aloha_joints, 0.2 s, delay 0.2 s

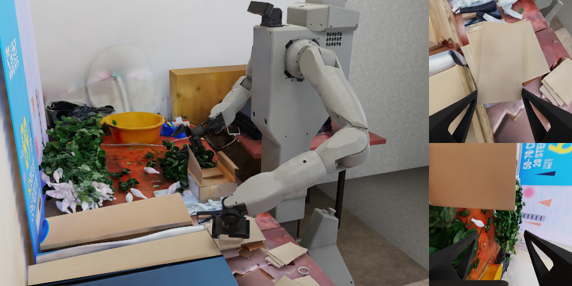R joints 18 -55 29 125 44 -45 4, 446 -255 210, 93 -2 -38, 38 -1 93, 89. L joints 15 63 -37 -78 5 -27 80, 441 432 101, -23 -53 -82, -92 40 0, 81. Camera 965 1699 949, -32 -88 -34, -94 34 0
[0.270, 1.095, -0.644, -1.366, 0.082, -0.477, 1.388, 0.90, 0.310, -0.957, 0.501, 2.176, 0.774, -0.787, 0.071, 0.99]

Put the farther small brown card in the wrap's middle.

[0.276, 1.124, -0.633, -1.399, 0.106, -0.453, 1.415, 0.86, 0.316, -0.962, 0.494, 2.177, 0.767, -0.783, 0.067, 0.99]
